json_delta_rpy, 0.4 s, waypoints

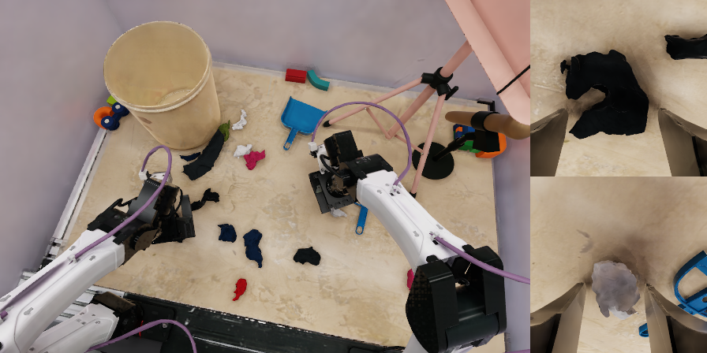R 358 -128 19, 15 8 -99, 50 -87 0, 53. L 212 266 23, 30 12 -95, 33 -94 -1, 83. Camera 147 10 755, 32 6 -94, 19 -98 0

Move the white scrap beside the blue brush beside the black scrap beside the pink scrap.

{"right": {"position": {"x": -3.4, "y": -1.6, "z": -7.2}, "rotation": {"roll": -0.3, "pitch": 0.4, "yaw": -0.5}, "grip": 0.43}, "left": {"position": {"x": 0.4, "y": 0.0, "z": 0.9}, "rotation": {"roll": 0.0, "pitch": -0.1, "yaw": 0.0}, "grip": 0.94}}
